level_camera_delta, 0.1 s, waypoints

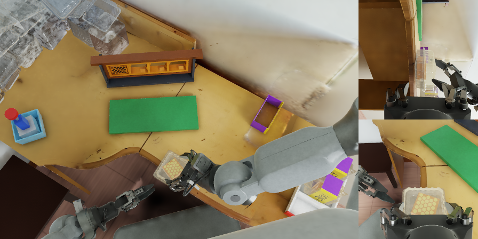R -18 1035 247, -49 82 29, 52 0 86, 88. L -87 1058 189, 88 0 48, 0 -100 0, 71. Camera 1083, 0 93 37, 100 0 0

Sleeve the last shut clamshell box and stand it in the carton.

R500500500500499500501 L500500500500500500501
